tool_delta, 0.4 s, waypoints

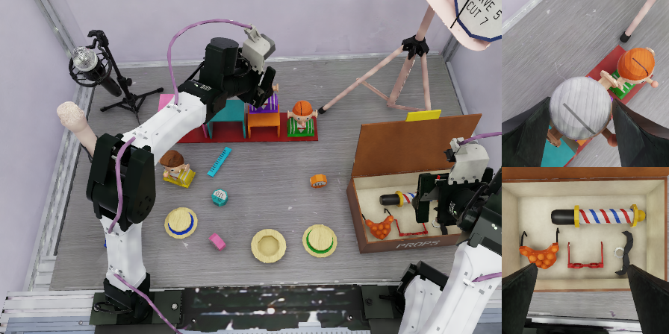R 356 769 343, -6 66 75, 100 0 8, 86. L -2 762 660, 62 46 64, 71 3 -70, 56. Camera 957, -3 87 49, 100 4 0

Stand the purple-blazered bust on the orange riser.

R500500500500500500501 L478502513499499501460
